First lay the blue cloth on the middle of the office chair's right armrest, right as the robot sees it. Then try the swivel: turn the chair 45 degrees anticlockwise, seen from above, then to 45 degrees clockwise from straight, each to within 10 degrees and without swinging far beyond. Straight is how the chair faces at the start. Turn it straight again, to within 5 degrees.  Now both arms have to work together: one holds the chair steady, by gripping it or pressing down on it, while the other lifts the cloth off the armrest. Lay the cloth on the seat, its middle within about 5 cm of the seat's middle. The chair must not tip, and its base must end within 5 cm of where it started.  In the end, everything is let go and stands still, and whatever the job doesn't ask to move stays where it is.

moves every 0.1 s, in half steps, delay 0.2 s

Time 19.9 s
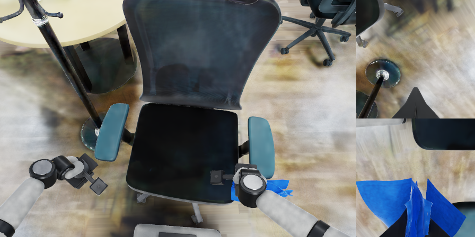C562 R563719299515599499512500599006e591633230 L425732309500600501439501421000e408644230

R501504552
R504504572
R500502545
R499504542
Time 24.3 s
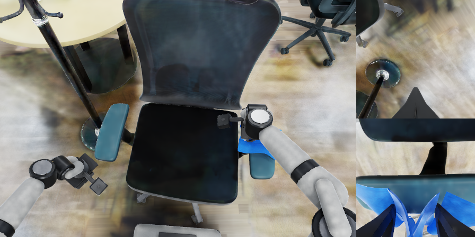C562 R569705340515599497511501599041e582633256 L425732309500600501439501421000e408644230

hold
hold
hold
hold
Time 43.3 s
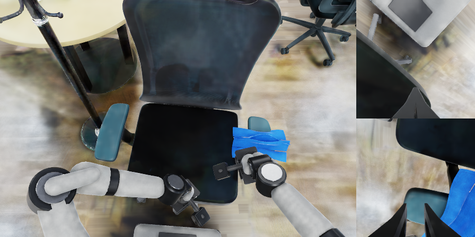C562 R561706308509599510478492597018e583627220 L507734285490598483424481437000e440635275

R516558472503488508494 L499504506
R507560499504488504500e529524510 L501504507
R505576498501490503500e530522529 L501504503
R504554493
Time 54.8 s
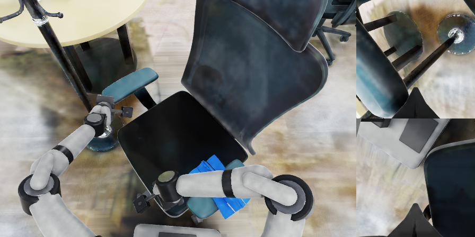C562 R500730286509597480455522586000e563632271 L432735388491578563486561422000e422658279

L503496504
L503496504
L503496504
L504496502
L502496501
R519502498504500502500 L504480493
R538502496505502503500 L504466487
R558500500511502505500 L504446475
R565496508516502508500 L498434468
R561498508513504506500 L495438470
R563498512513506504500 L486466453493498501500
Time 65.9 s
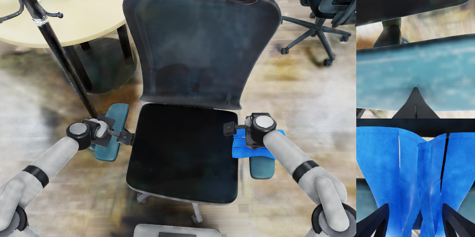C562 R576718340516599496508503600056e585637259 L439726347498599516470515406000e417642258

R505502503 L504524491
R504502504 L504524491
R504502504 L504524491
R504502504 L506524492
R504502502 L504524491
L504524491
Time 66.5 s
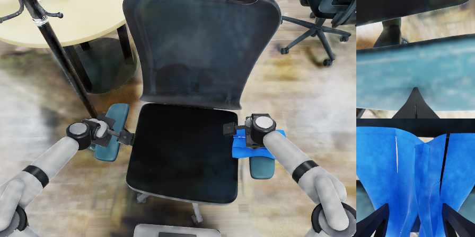C562 R576719340516599497508502600056e585638259 L439726347498599516470515406000e417642258

L504524491
L504524491
L504524491
L504524491
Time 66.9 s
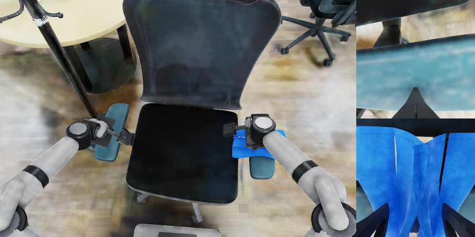C562 R576720340517599497508501600056e585638259 L439726347498599516470515406000e417642258

L504524491
R502498501500500500495 L504524491
R502498501500500500495 L504524491
R500500500500500500490 L506524492
R500500500500500500490 L504524491
R500500500500500500490 L504524491
R500500500500500500490 L504524491
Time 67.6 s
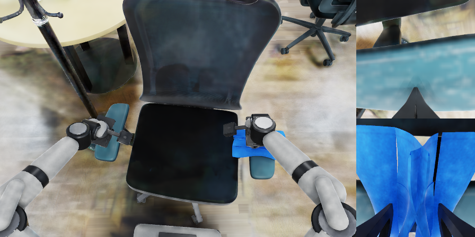C562 R576719340517598497508501600045e585638259 L439726347498599516470515406000e417642258

R500500500500500500490 L504524491
R500500500500500500490 L504524491
R500500500500500500490 L504524491
R500500500500500500490 L504524491
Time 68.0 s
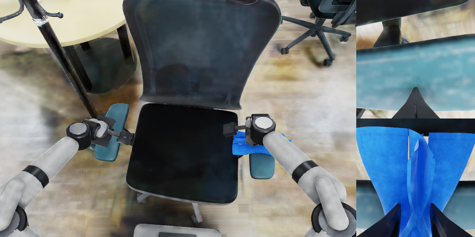C562 R576719340517598497508501600029e585638259 L439726347498599516470515406000e417642258

R500500500500500500490 L504524491
R500500500500500500490 L504524491
R500500500500500500490 L504524491
R500500500500500500490 L504524491
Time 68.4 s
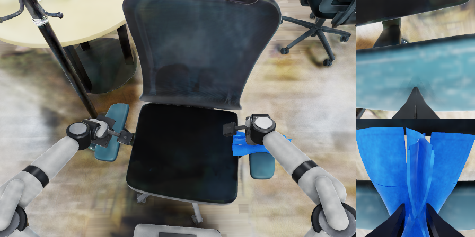C562 R576719340517598497508501600021e585638259 L439726347498599516470515406000e417642258

R500500500500500500495 L504524491
R500500500500500500495 L504524491
R500500500500500500495 L504524491
R500500500500500500505 L504524491
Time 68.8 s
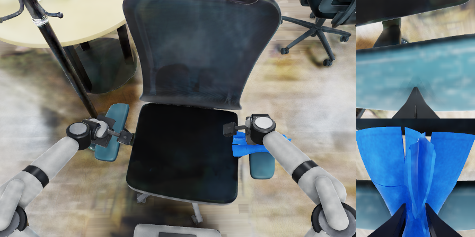C562 R576719340517598497508501600019e585638259 L439726347498599516470515406000e417642258

L504524491
L504524491
L504524491
L504524491
L504524491
L504524491
R500480500 L504524491
R500462500 L504524491
R496428500 L504524491
R490406502 L506524492
R461422507502488501500 L504524491
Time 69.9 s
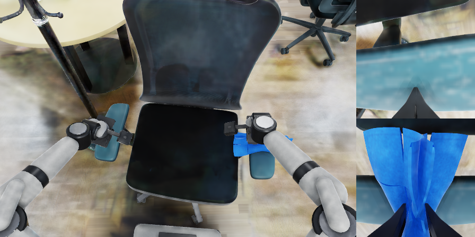C562 R577716340518598497509502600019e584636258 L439726347498599516470515406000e417642258

R436454506502476501500 L504524491
R439482501497476501500 L504524491
R435494501498476499500 L504524491
R428498504500476500500 L504524491
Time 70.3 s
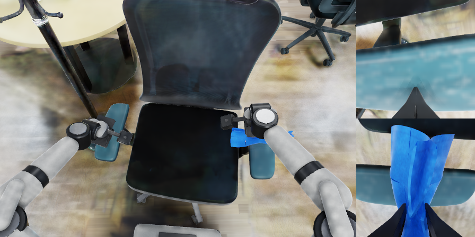C562 R570704341517598499500501600019e582632255 L439726347498599516470515406000e417642258

R417504505500472500500 L504524491
R419514506502470501500 L504524491
R424526504502470501500 L504524491
R436526503500474500500 L504524491
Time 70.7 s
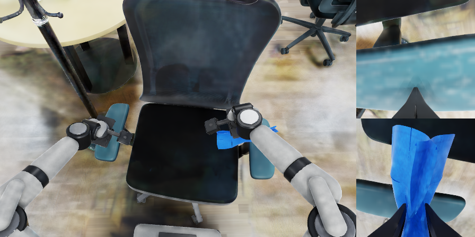C562 R557705341518598501485501599019e580632258 L439726347498599516470515406000e417642258

R445540499500476500500 L504524491
R449552499502476501500 L504524491
R451560495499478502500 L504524491
R470542494497486501500 L504524491
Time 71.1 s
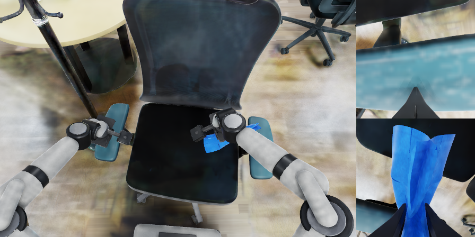C562 R546711342517598506468500595019e578633262 L439726347498599516470515406000e417642258

R476544495498486499500 L504524491
R475554496500482500500 L504524491
R468572488497480501500 L504524491
R476550490497486501500 L504524491
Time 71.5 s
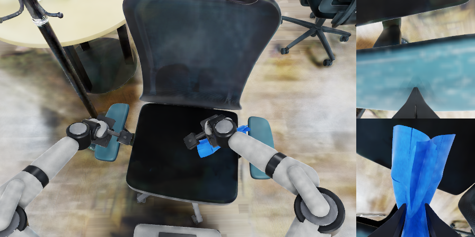C562 R541721341516598507459500591019e577637266 L439726347498599516470515406000e417642258

R476544495500486500500 L504524491
R473554495502482501500 L504524491
R466574487497480501500 L504524491
R478552487497488501500 L504524491
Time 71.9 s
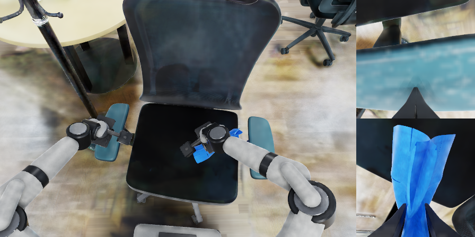C562 R537731341516598509450500587019e576641270 L439726347498599516470515406000e417642258

R474544494500486500500 L504524491
R476552499502484501500 L504524491
R468572488497480501500 L504524491
R480550490497488501500 L504524491
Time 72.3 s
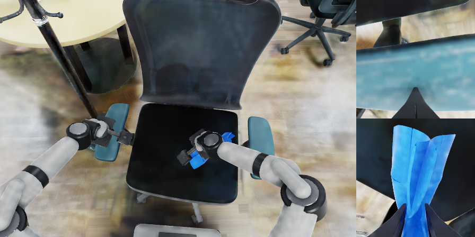C562 R533742339515598511442500581019e575645275 L439726347498599516470515406000e417642258

R477542497500488500500 L504524491
R474552503502484501500 L504524491
R467572495499480502500 L504524491
R479550489497486501500 L504524491
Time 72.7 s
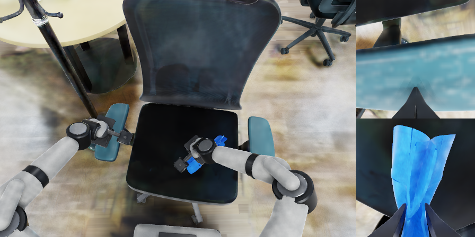C562 R529753338514598512435500576019e573651279 L439726347498599516470515406000e417642258

R469538504498490499500 L504524491
R459542520500488500500 L504524491
R458540512499488502500 L504524491
R450534515498492504500 L504524491
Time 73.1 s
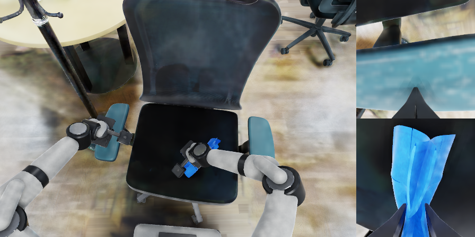C562 R525764339514598512428501570019e570658284 L439726347498599516470515406000e417642258

R448528532 L504524491
R455520522 L504524491
R460522504 L504524491
R464522504494498499500 L504524491
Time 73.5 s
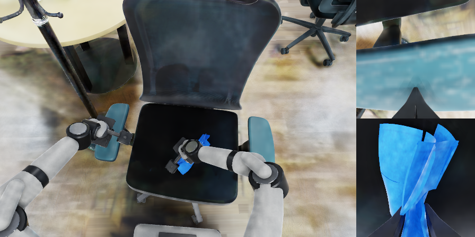C562 R518769346512598515426499568019e564665289 L439726347498599516470515406000e417642258

R463524502493498501500 L504524491
R470520498493496501500 L504524491
R477514497494498499500 L504524491
R480510499 L504524491
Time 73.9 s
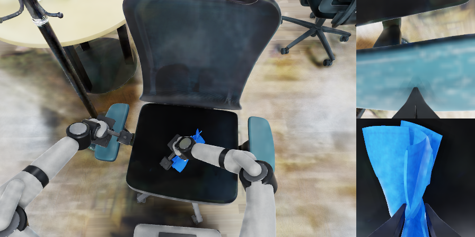C562 R512772349512598515426499567019e559669291 L439726347498599516470515406000e417642258

R479508501 L504524491
R479508503 L504524491
R479506503 L504524491
R478506504 L504524491
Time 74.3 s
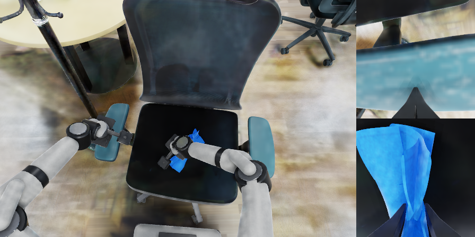C562 R510774350513598513426501568019e556672292 L439726347498599516470515406000e417642258

R479504503 L504524491
R483504498 L504524491
R487504494 L504524491
R489502495 L504524491
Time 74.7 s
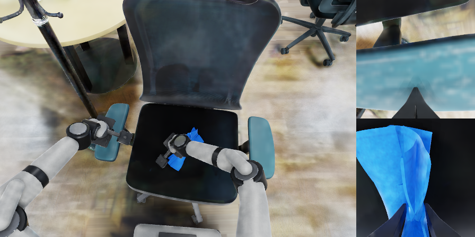C562 R508774352513598513426501568019e554673293 L439726347498599516470515406000e417642258

R489502495 L504524491
R490502493 L504524491
R490502493 L504524491
R491502496 L504524491
R493502496 L504524491
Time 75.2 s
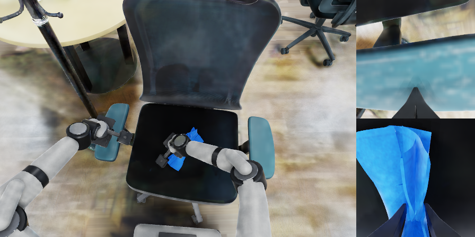C562 R508774352513598513426501568019e554673293 L439726347498599516470515406000e417642258

R494502495 L504524491
R494502495 L504524491
R494502495 L504524491
R494502495499498502528 L504524491
R494502495499498502528 L504524491
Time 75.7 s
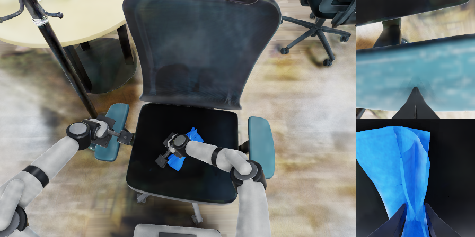C562 R508775352513598513426501568019e554673293 L439726347498599516470515406000e417642258

R498502495500498500517 L504524491
L504524491
R503496504 L504524491
R504498504 L504524491
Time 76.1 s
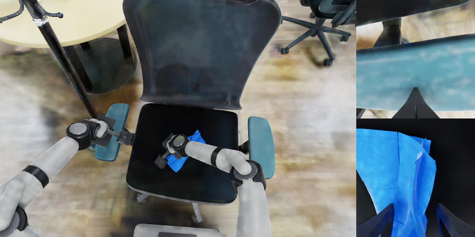C562 R507775351512599512426501567045e554674293 L439726347498599516470515406000e417642258

R503498504 L504524491
R503498504 L504524491
L504524491
L504524491
L504524491
L504524491
L504524491
L504524491
L504524491
R502480501500500500505 L504510491
R502460501500500500505 L504496491
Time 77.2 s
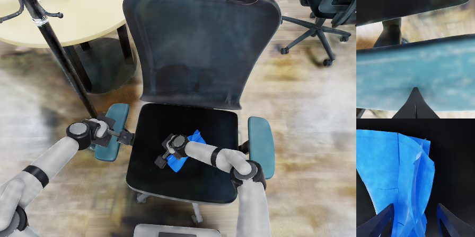C562 R507775351512598512425501566045e554673293 L439726347498599516470515406000e417642258

R505426503500502500510 L504472491
R507404499497504501508 L504448491
R503386486500504500519 L501428489
R502386465498502499516 L499422488
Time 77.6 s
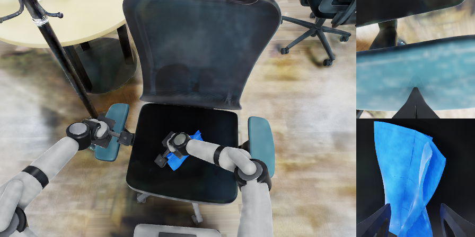C562 R507766351512598513425500566054e556667291 L439724344498599513469512406000e417641256

R497402447498502499522 L501426485
R498412445500504500515 L501432480
R498436454498504499514 L503448481
R500452469498504499508 L502458487
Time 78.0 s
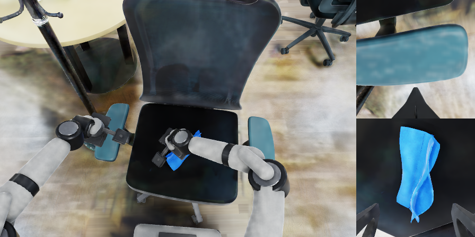C562 R506745343511599513424500565079e561652286 L439712340498599513469512406000e416638249

R503474486 L504474496
R502490492 L504486502
R501496498 L504492504
L504492504
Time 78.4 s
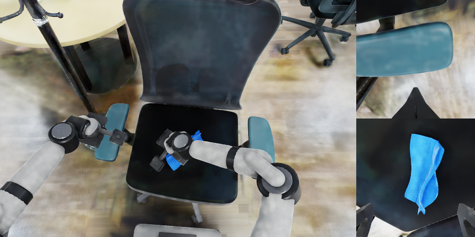C562 R506738337512598513425500566089e563645281 L438706337498599514470512406000e416636244

L504492504
R499498497 L504492504
L503494504
L504496502
hold
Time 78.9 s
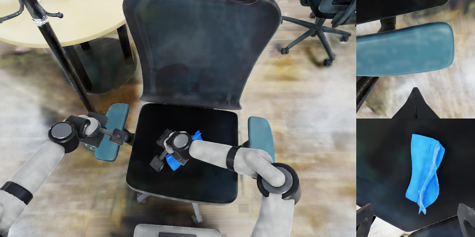C562 R506738337512599512425501566089e563645281 L438706338498599514469513406000e416636244

hold
hold
hold
hold
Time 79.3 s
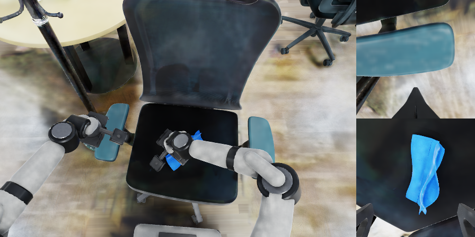C562 R506737337512599512425501567089e563645281 L439705338498599514469513406000e416636244

hold
hold
hold
hold
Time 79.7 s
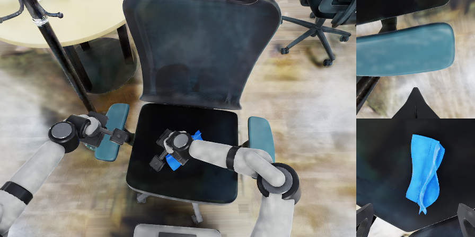C562 R506737337512599512425501567089e563645281 L439705338498599514469513406000e416636244

hold
hold
hold
hold
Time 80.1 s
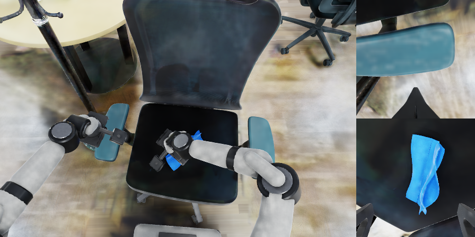C562 R506737337512599512425501567089e563645281 L439705338498599514469513406000e416636244

done
